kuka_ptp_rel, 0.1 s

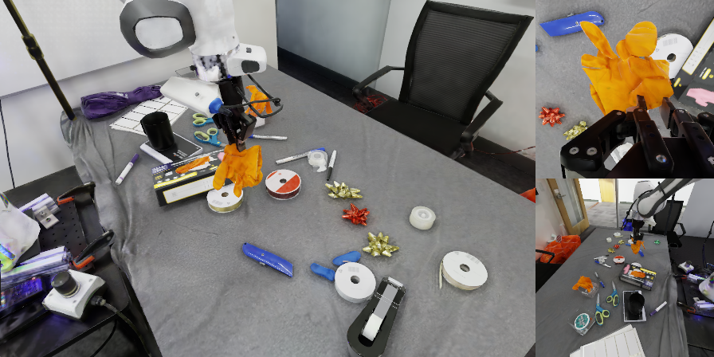R joints -5 9 -17 -125 5 138 -38, 526 -210 216, 5 -1 -100, -20 98 -3, 23. Camera 281 -727 624, 39 63 -68, 82 -57 -6

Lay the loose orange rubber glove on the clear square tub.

PTP_REL {A1 0.43, A2 0.42, A3 0.81, A4 0.97, A5 0.00, A6 -0.19, A7 -1.16}
GRIP(0.0)
